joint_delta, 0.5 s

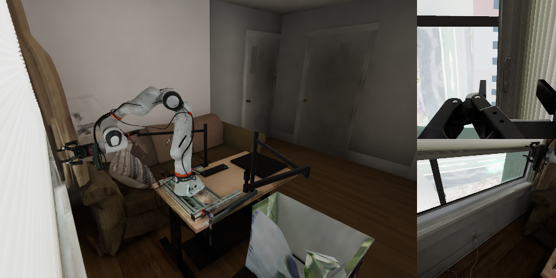R joints -46 -5 25 -135 152 136 -68, 645 -175 700, 100 -2 -2, 2 1 100, 62. Camera 614 1090 1161, -57 -75 -35, -79 61 0

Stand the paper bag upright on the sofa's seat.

R500425483433471470552499
